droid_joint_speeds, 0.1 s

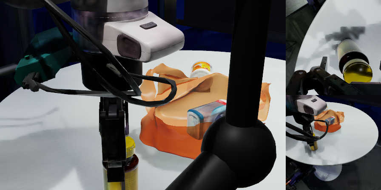R joints -10 -21 -7 -160 -3 137 17, 352 -102 79, 1 -1 -100, 51 86 0, 88. Camera 111 -525 385, 51 76 -39, 83 -56 0

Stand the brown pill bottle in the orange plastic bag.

[-0.01, -0.01, -0.01, 0.00, 0.00, -0.01, -0.01, 0.00]
